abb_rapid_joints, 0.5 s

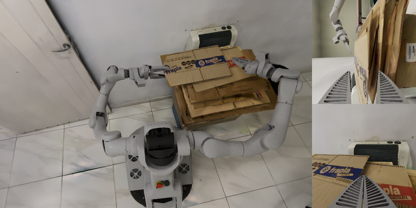R joints -122 -81 102 -80 61 -49 61, 506 -527 911, 80 43 -42, 43 -90 -11, 0. L joints 13 34 20 -102 2 -45 -60, 477 -83 867, 9 -98 -17, -3 17 -99, 69. Camera -195 30 1735, 46 -3 -89, -8 -100 -1
T_ROB_R: MoveAbsJ [-121.7,-81.0,101.8,-80.4,60.5,-49.0,60.6], vmax, fine, tool0;
T_ROB_R: g_MoveTo 0.0;
T_ROB_L: MoveAbsJ [12.8,33.8,20.2,-101.8,1.6,-44.7,-60.2], vmax, fine, tool0;
T_ROB_L: g_MoveTo 68.7;

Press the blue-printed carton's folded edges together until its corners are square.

T_ROB_R: MoveAbsJ [-122.3,-83.2,99.7,-77.9,61.9,-46.9,59.8], vmax, fine, tool0;
T_ROB_L: MoveAbsJ [2.7,36.9,27.1,-102.9,-1.6,-37.7,-64.5], vmax, fine, tool0;
T_ROB_L: g_MoveTo 90.2;
